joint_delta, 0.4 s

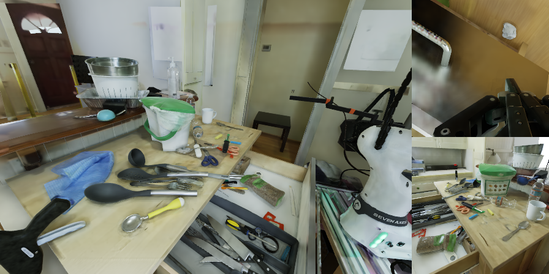R joints 63 23 6 -136 -54 134 103, 238 370 -109, 44 -33 -84, -11 91 -41, 0. Camera 473 542 440, 22 -87 -44, -96 -27 5

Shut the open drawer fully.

R503538498521488521513500
